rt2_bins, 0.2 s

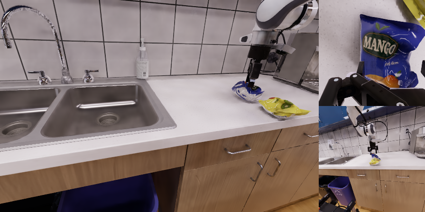R 700 -114 263, -3 0 -100, -81 59 2, 87. Camera 150 440 469, 86 -23 -45, -23 -97 5

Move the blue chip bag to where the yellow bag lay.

0 128 128 123 128 128 128 0
